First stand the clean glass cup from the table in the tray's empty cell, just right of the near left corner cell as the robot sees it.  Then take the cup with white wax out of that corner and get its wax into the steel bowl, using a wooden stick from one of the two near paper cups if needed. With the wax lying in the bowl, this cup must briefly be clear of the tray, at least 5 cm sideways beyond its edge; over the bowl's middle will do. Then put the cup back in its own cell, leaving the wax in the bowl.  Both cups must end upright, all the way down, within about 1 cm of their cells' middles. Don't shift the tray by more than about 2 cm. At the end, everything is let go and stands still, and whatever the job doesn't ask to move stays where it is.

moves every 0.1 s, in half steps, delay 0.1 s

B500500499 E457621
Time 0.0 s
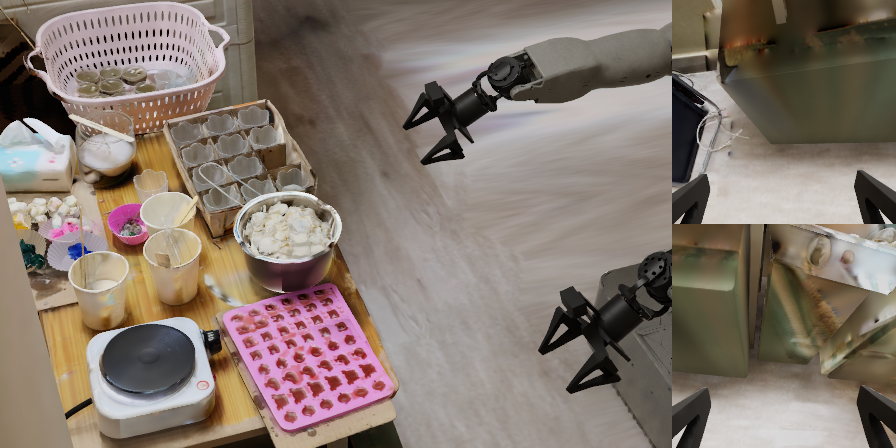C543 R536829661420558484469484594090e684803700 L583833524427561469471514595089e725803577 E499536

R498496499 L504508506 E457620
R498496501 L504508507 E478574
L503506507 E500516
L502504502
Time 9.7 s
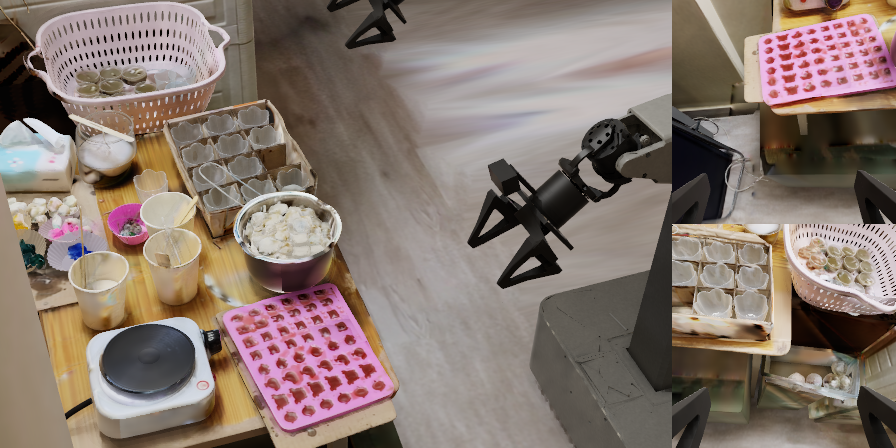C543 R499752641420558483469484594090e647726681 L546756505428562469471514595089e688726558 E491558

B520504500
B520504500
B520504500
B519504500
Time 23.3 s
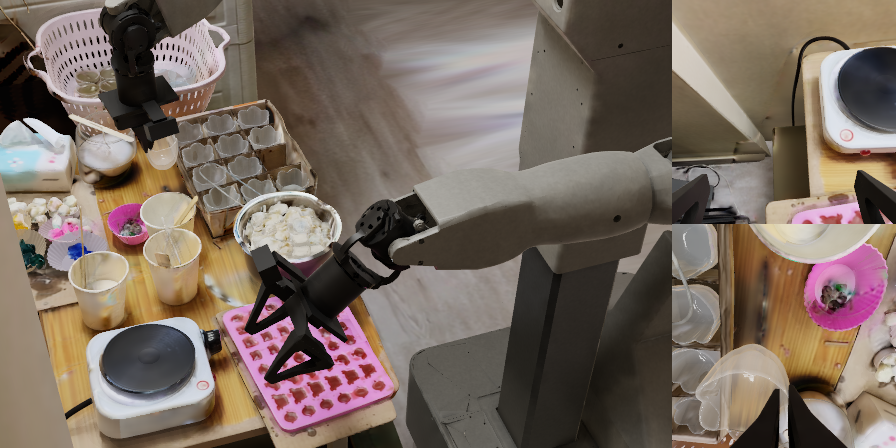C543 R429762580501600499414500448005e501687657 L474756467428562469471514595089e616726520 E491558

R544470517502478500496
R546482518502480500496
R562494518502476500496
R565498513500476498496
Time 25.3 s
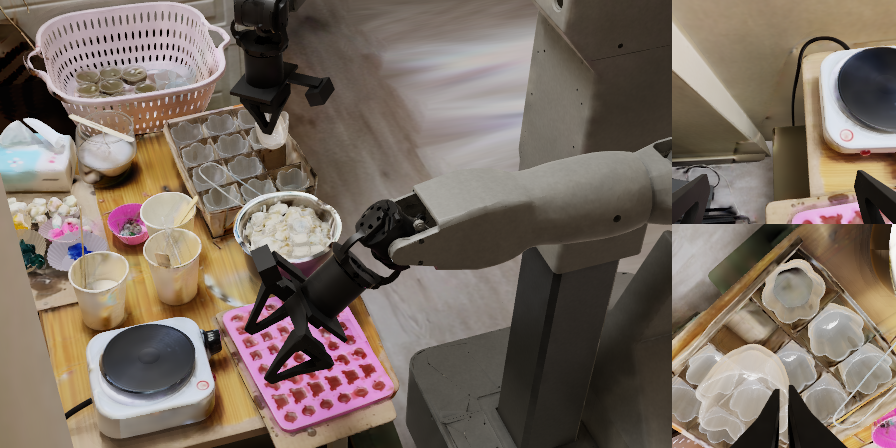C543 R473765588500600500463500407005e513683685 L474756467428562469471514595089e616726520 E491558

R502506502
R498510502
R498512502
R500508502
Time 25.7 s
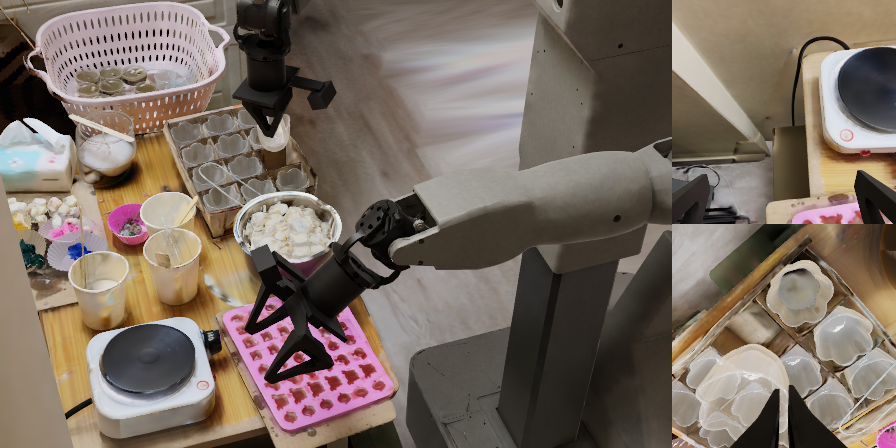C543 R473767589500600500463500407005e514683685 L474756467428562469471514595089e616726520 E491558

hold
R500496498
R498496500
R498496500
R498496500
R498496500
R500496500
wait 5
R500502500
R502508500
R505522497
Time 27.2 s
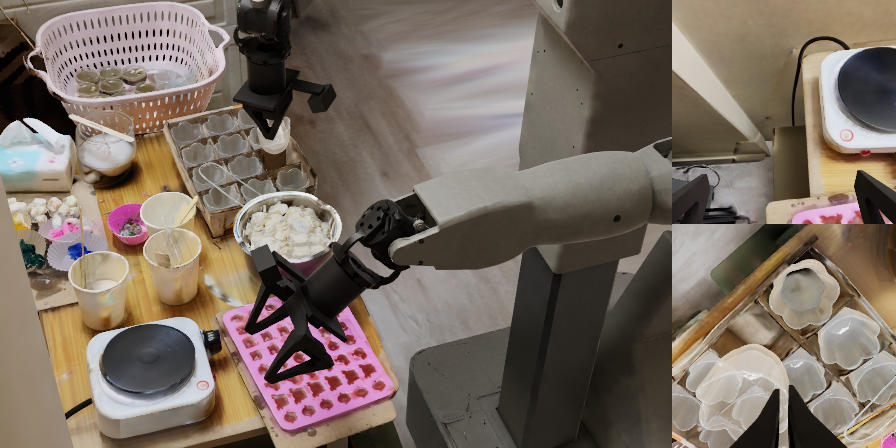C543 R473768589499600500463500407005e514684685 L474756467428562469471514595089e616726520 E491558

R509536497
R510544500
R510544500
R504540499
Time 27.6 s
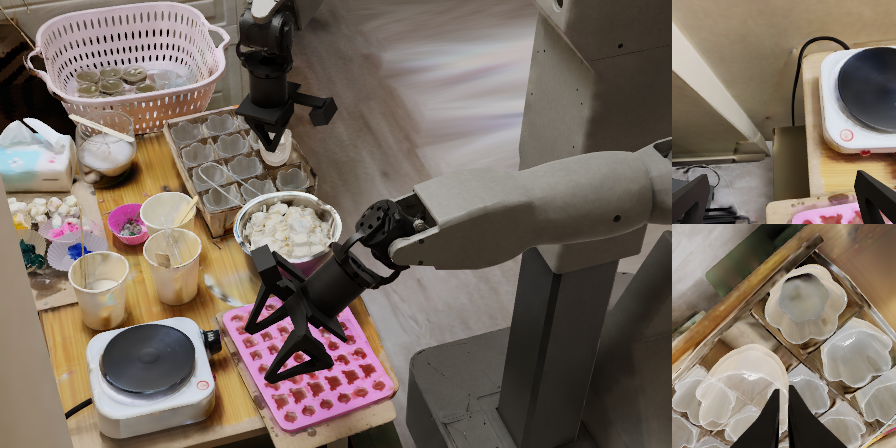C543 R473775589499600500463500407005e515686683 L474756467428562469471514595089e616726520 E491558

R502534498
R504526499
R504522499
R502518498
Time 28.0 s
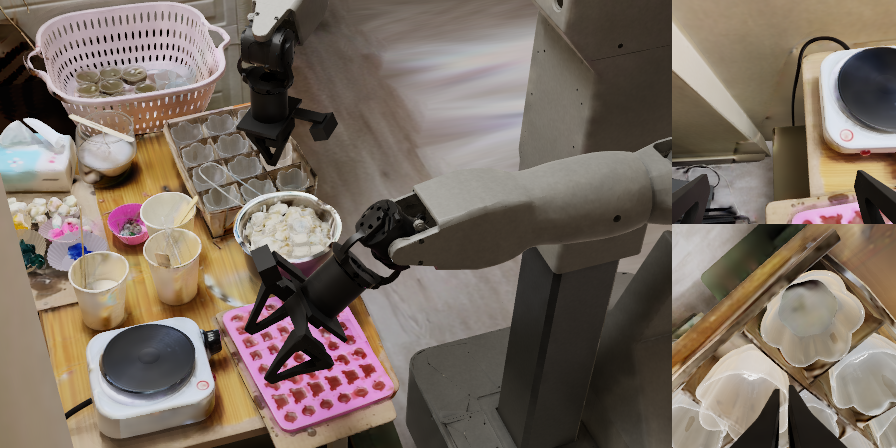C543 R473781589500600500463500407005e516689681 L474756467428562469471514595089e616726520 E491558

R502516498
R502512498
R502508498
R502506498498498500514
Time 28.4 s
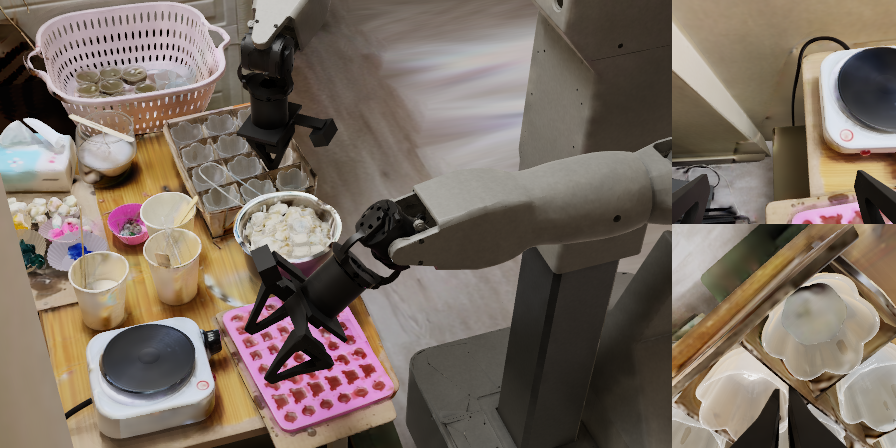C543 R473784589500600501463501407005e516689680 L474756467428562469471514595089e616726520 E491558

R504502499498498500506
R505500497
R503500494
R501496496
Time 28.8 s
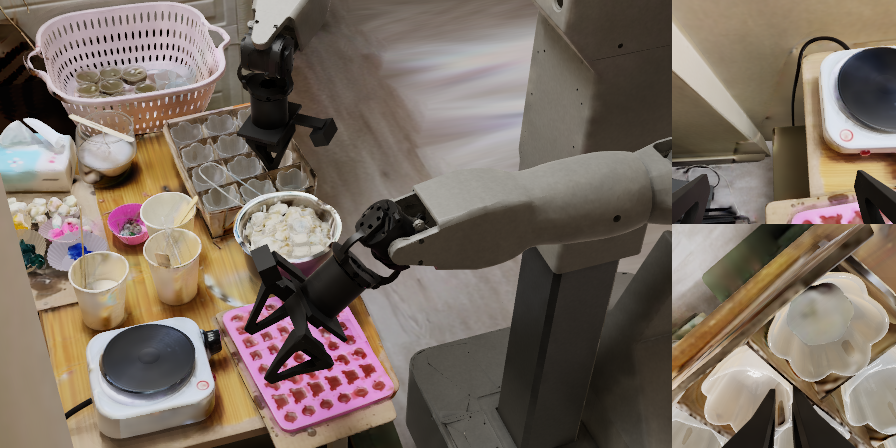C543 R473784590500600501464501407010e516689681 L474756467428562469471514595089e616726520 E491558

R501494496
R499478494
R499462492
R510448479498504500500
R515442468498508500500
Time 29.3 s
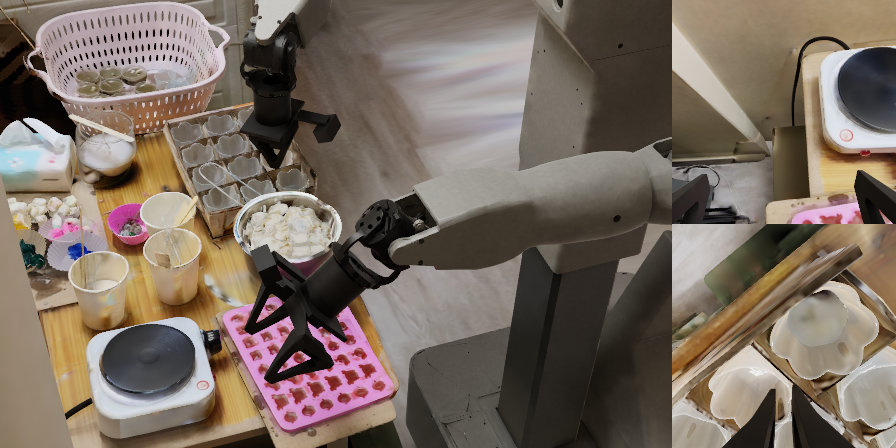C543 R475781588501600501464501407010e516689681 L474756467428562469472514595089e616726520 E491558

R517456460500510500508
R515476458500508500508
R517488460498506500505
R515492470
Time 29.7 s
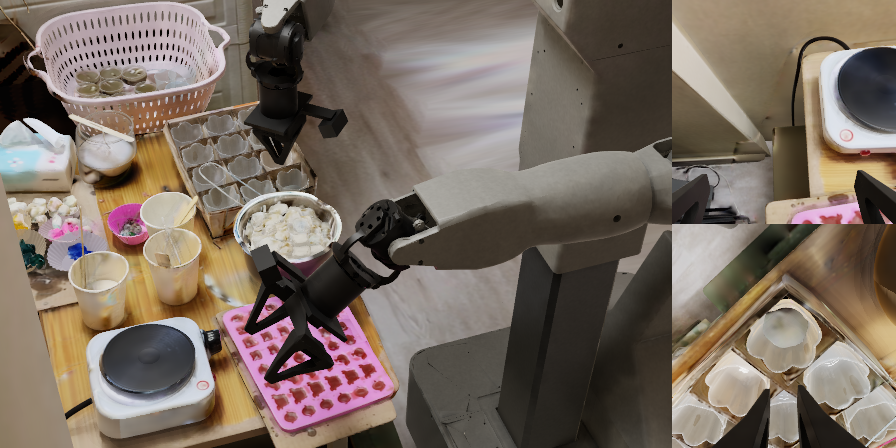C543 R478774581500600500458500409017e515690679 L474756467428562469471514595089e616726520 E491558

R511502482500504500500
R508510487
R508512489
R508512489
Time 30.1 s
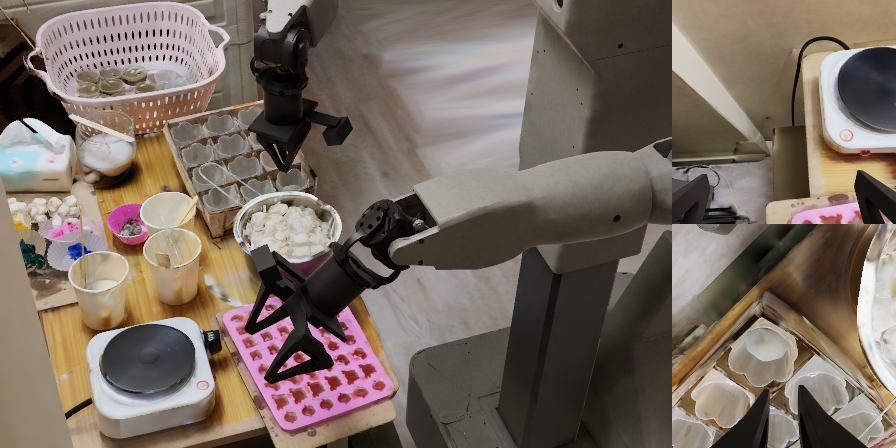C543 R480774577500600500457500410017e515691676 L474756467428562469471514595089e616726520 E491558

R506508491500502500500
R503510496
R502514500
R504512501
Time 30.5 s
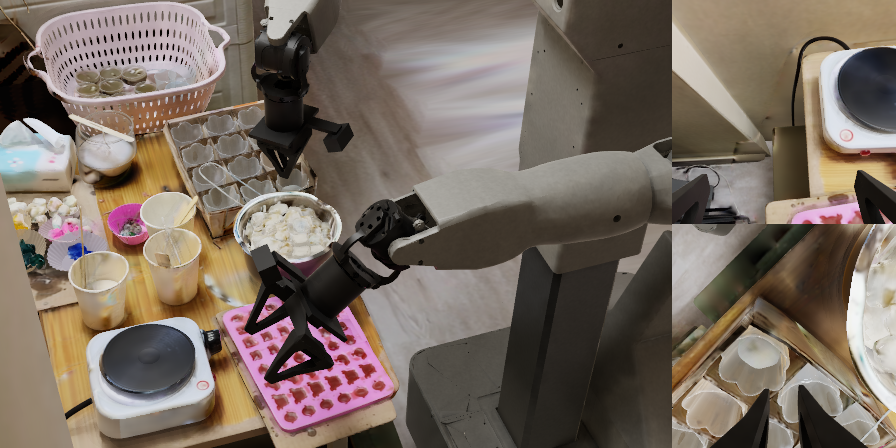C543 R479776576500600500456500410017e515692675 L474756467428562469471514595089e616726520 E491558

R506506501
R504500499
hold
hold
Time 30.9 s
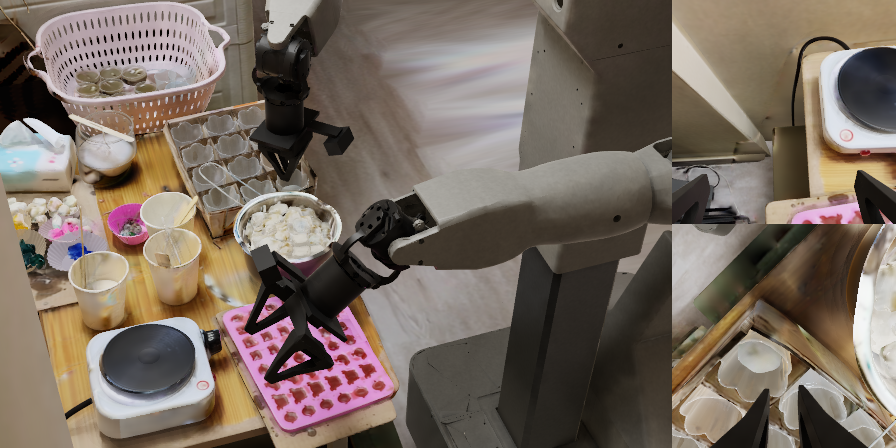C543 R480777576500600500456500410017e515693674 L474756467428562469471514595089e616726520 E491558

R502504500
R502510500
R502518500500502500500
R502520500
R504516501
R502514500
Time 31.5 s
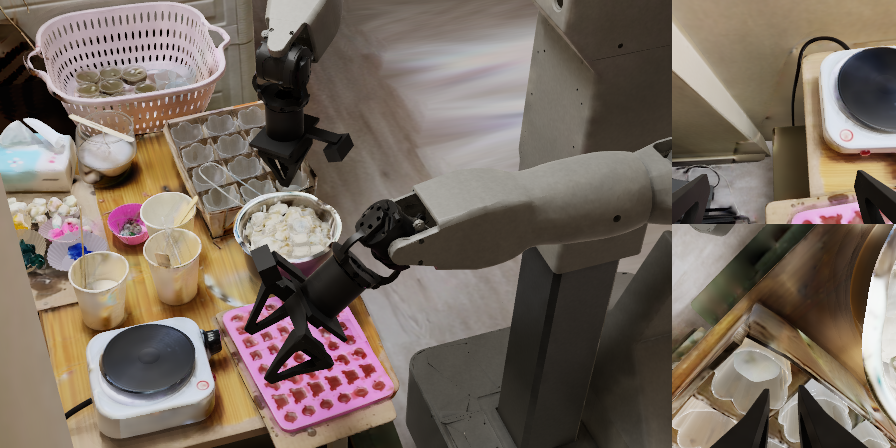C543 R480780576500600500455500411017e516693674 L474756467428562469471514595089e616726520 E491558

R500512500
R500514500
R502510500
R504510501
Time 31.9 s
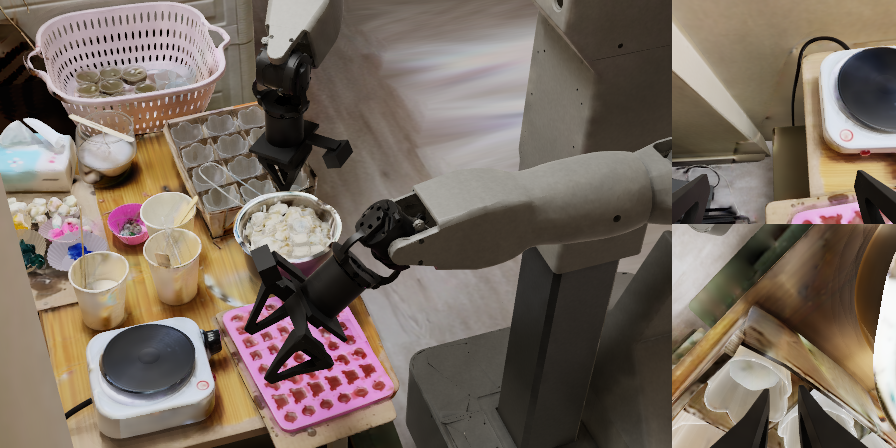C543 R479783576500600500455500411017e516694673 L474756467428562469471514595089e616726520 E491558

R504510501
R504510501
R504508501
R504508501
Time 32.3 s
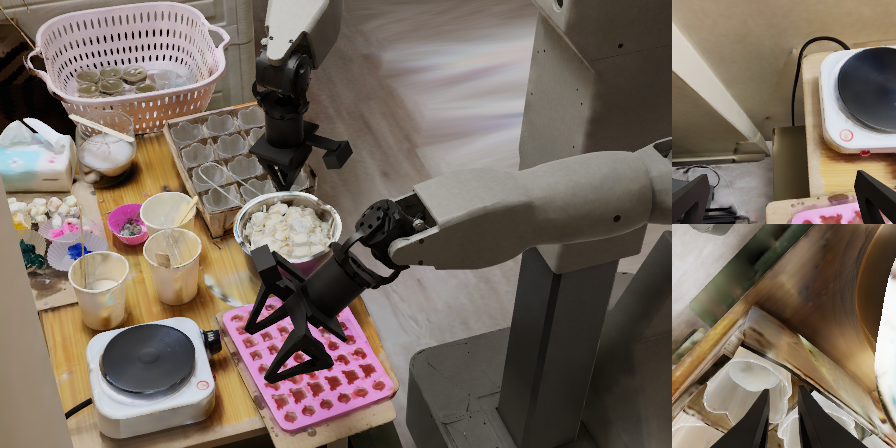C543 R479783576500600500455500411017e516694673 L474756467428562469472514595089e616726520 E491558

R502508500
R502508500
R504508501
R504508501
R504508501
R504508501
R502508500
R504508501
R504508501
R502508500
R502504500
R502500498
R500480500
R500460502
R499446506
R496444510
R491470507
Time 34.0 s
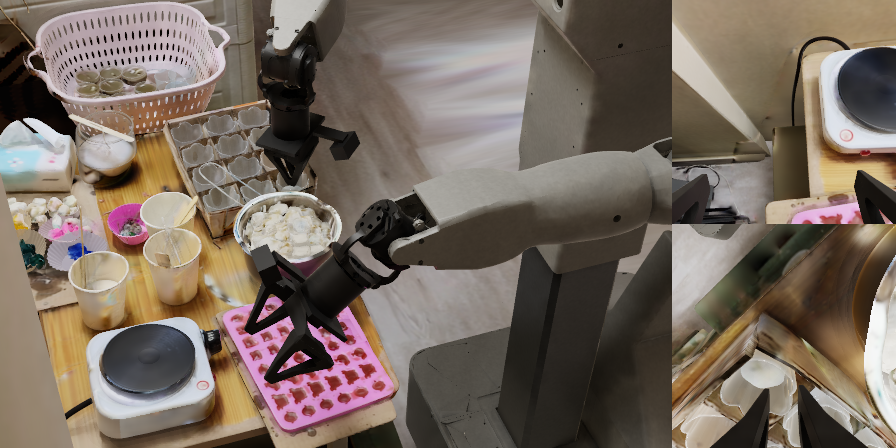C543 R482778576501600500456500410017e516693674 L474756467428562469472514595089e616726520 E491558

R492494501
R496506497
R501510496
R501510496
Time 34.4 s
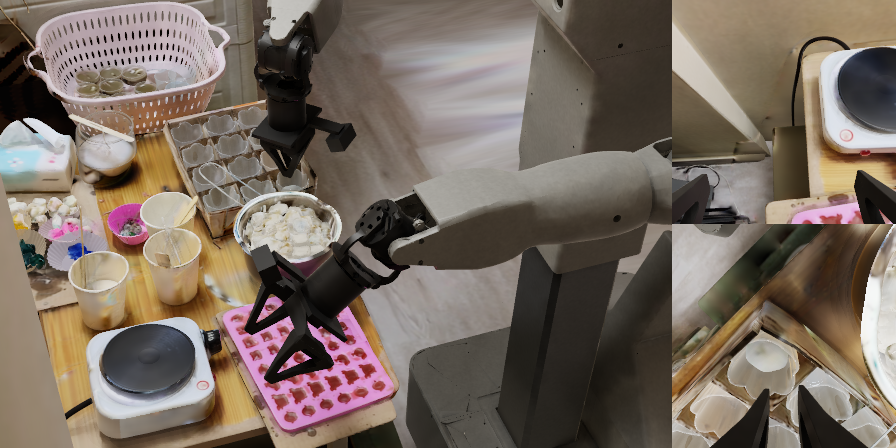C543 R481776577501600500456500410017e516692675 L474756467428562469472514595089e616726520 E491558

R500508498
hold
hold
hold
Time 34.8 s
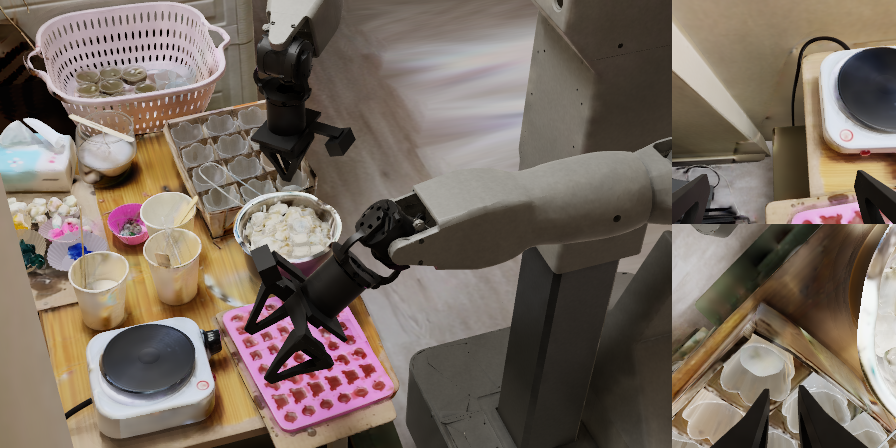C543 R481777576500600500455500411017e515693674 L474756467428562469472514595089e616726520 E491558

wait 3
R498502502
R498506500
R498514500
R498516500500502500500
R500512500
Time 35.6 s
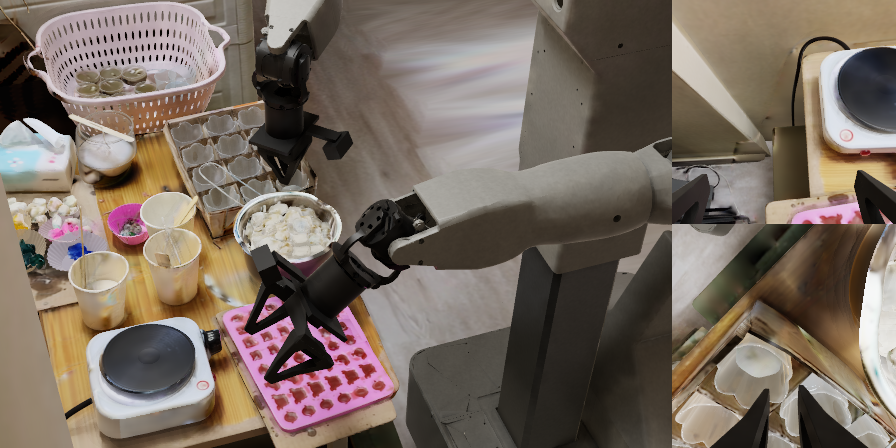C543 R479779576500600500454500411017e516693674 L474756467428562469472514595089e616726520 E491558

R502512500
R502514500
R504516501
R506510501
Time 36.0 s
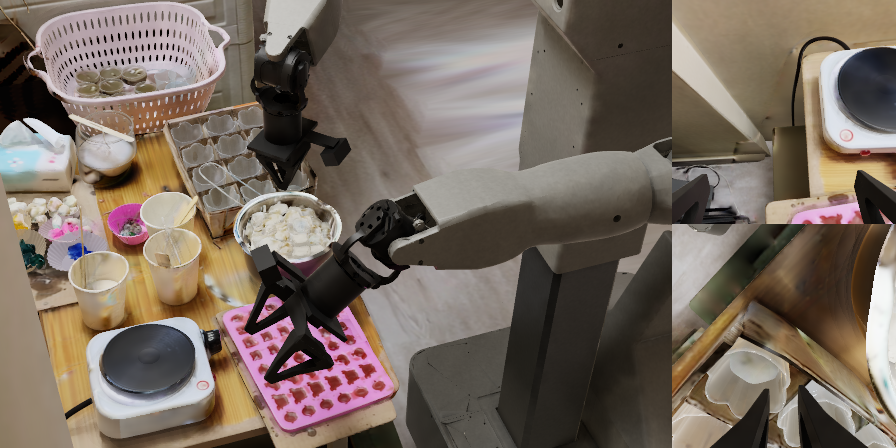C543 R479782576500600500454500411017e516694673 L474756467428562469472514595089e616726520 E491558

R506508501
R504508501
R504506501
R504506501
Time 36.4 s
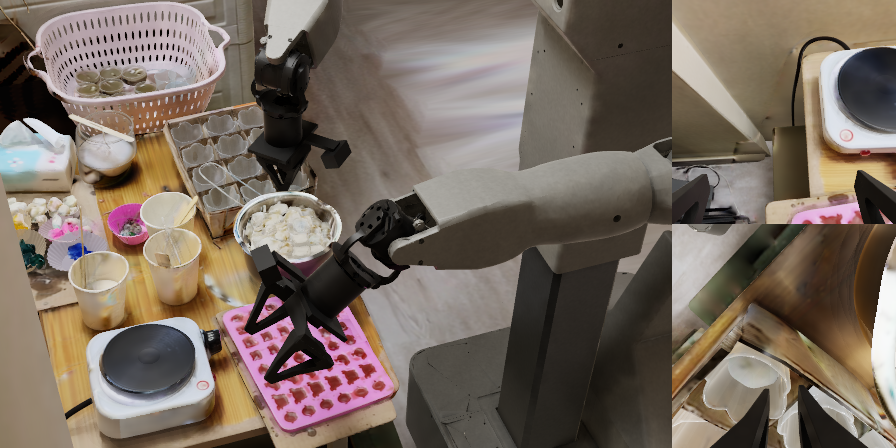C543 R479782576500600500454500411017e516694673 L474756467428562469472514595089e616726520 E491558

R504506501
R504506501
R504506501
R504506501
R504506501
R504506501
R504506501
R504506501
R504506501
R504506501
R504506501
R504502501
R502498500
R502478500
R500460502
R501448504
R498448512
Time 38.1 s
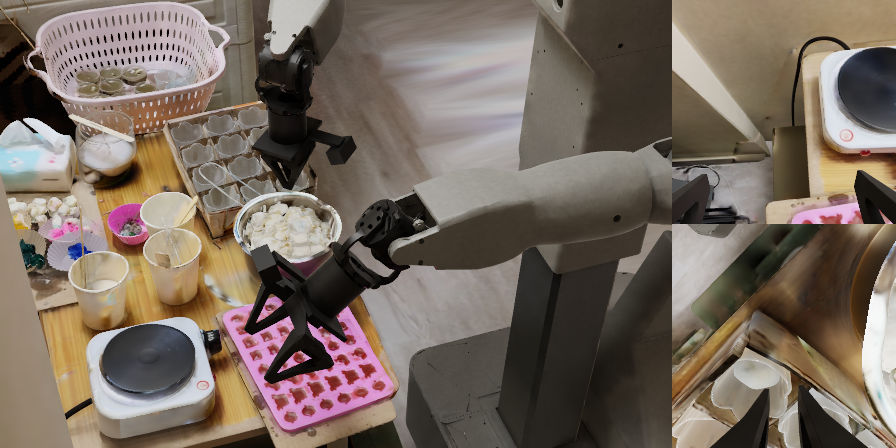C543 R482779576501600500456500410017e516693674 L474756467428562469472514595089e616726520 E491558

R495472507502500500500
R494494499
R499508496
R503510494
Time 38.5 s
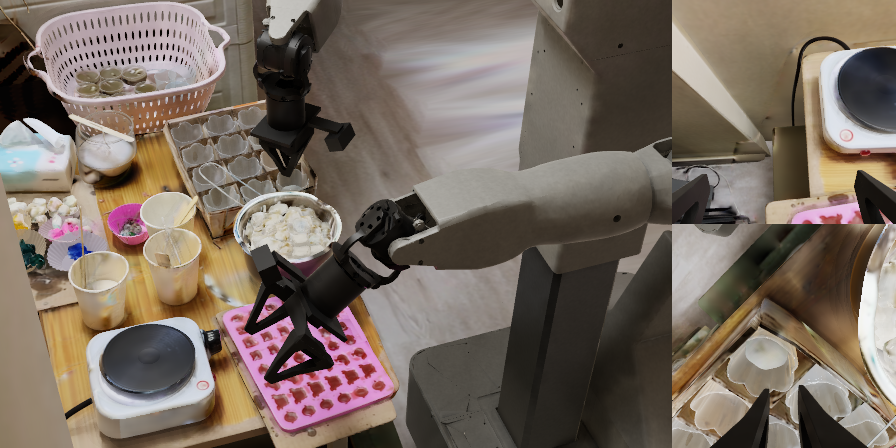C543 R481776577501600501455501411017e515692675 L474756467428562469472514595089e616726520 E491558

R502512498
R500508500
hold
hold
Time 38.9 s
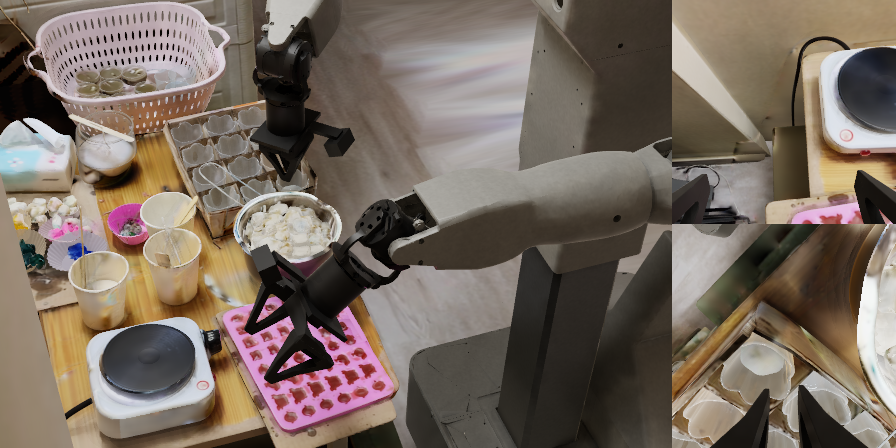C543 R480777576501600501455501411017e515693674 L474756467428562469472514595089e616726520 E491558

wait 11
R500500500
R502504500
R502510500
R502514500
R504516503
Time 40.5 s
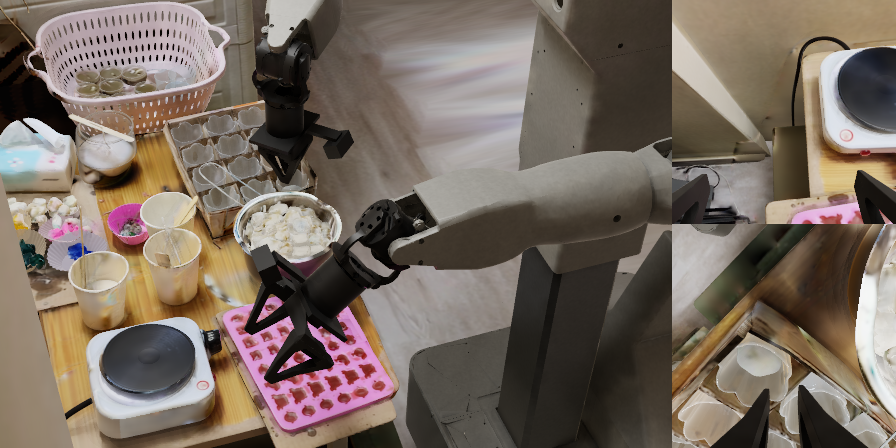C543 R480778576500600500455500411017e515693674 L474756467428562469472514595089e616726520 E491558

R506510503
R506508503
R502508500
R502506500
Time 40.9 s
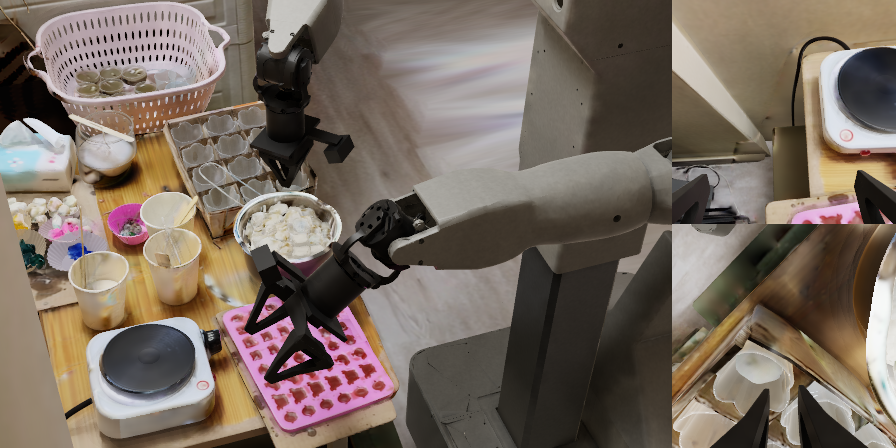C543 R480781576500600500455500411017e516694673 L474756467428562469472514595089e616726520 E491558

R504502501
R506500501
R504500501
hold
hold
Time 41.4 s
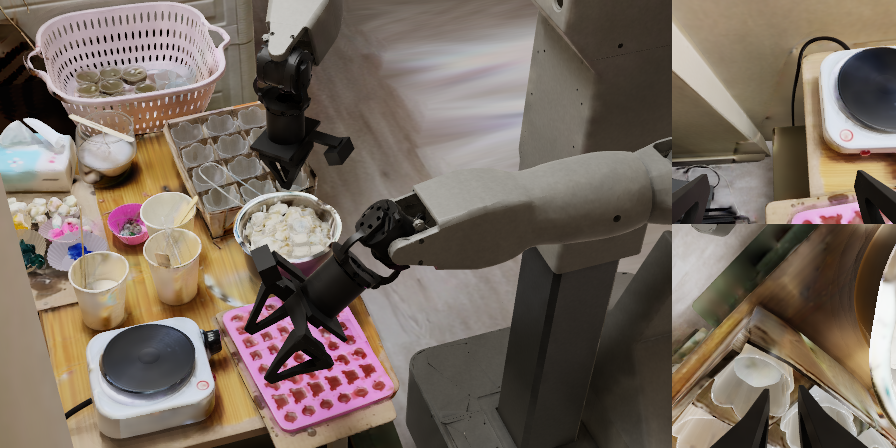C543 R480781576500600501455501411017e516694673 L474756467428562469472514595089e616726520 E491558

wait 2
R500500500
R500502500
R500508500
R500512500
R500510500
R502506500
